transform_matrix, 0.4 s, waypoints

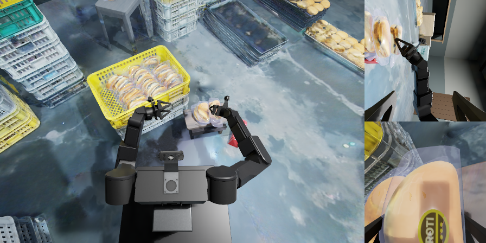R 561 -280 307, 62 43 -66, 10 -87 -48, 83. L 470 29 481, 31 -94 -13, 10 -10 99, 68. Camera -126 -44 1445, 46 0 -89, -1 -100 0
right matrix: 0.776 0.095 0.623 0.561 -0.234 -0.874 0.425 -0.280 0.585 -0.476 -0.657 0.307; gripper: 0.083
left matrix: 0.945 0.095 0.313 0.470 0.322 -0.105 -0.941 0.029 -0.057 0.990 -0.130 0.481; gripper: 0.068

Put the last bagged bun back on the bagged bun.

right matrix: 0.785 0.098 0.611 0.557 -0.226 -0.874 0.431 -0.286 0.576 -0.476 -0.664 0.294; gripper: 0.081
left matrix: 0.944 0.095 0.315 0.470 0.324 -0.104 -0.940 0.029 -0.057 0.990 -0.129 0.481
